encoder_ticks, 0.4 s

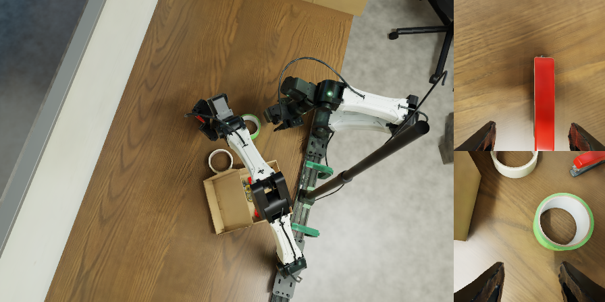R joints -1 37 33 -55 -21 -35, 178 -191 148, 49 35 -80, 63 -78 5, 40. L joints -48 134 112 -41 -11 -23, 401 -150 84, 45 -20 -87, -39 -92 1, 55. Camera 231 225 1322, 6 -23 -97, -96 -27 0
2038,2464,2429,1420,1806,1650,40,1497,3569,3326,1585,1920,1787,55

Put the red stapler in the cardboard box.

1980,2448,2400,1412,1803,1669,36,1484,3603,3364,1576,1902,1767,56
